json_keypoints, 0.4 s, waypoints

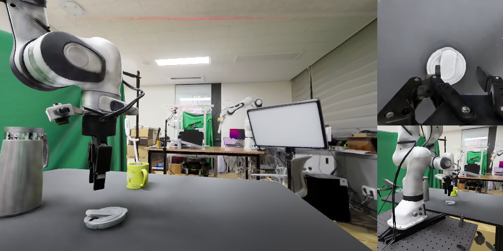R 375 -38 95, 2 2 -100, 56 83 2, 57. Camera 54 -360 206, 96 27 8, 27 -96 1
{"arm": {"points": [372.9, -40.3, 214.5, 353.3, -70.4, 93.6, 396.5, -6.2, 95.4]}}

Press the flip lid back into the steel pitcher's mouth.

{"arm": {"points": [374.6, -43.1, 205.4, 351.3, -74.6, 85.4, 397.2, -11.3, 85.4]}}
